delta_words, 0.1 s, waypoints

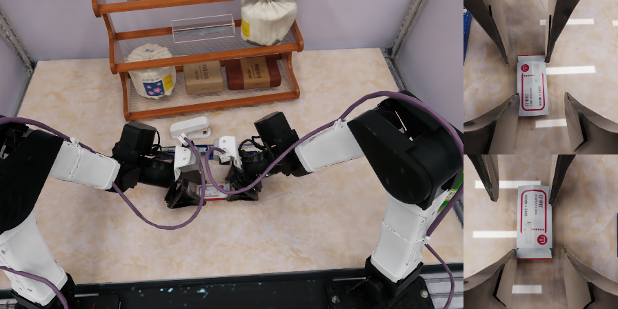R -8 726 394, -83 55 -4, -5 0 100, 52. L -69 708 376, 92 39 0, 2 -3 -100, 53. Camera 745, 0 83 56, 100 0 0

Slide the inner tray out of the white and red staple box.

R right 1 up 2 near 6 tipnear 1 open 1 L right 2 down 12 away 12 tipaway 1 ccw 2 tipleft 1 open 1
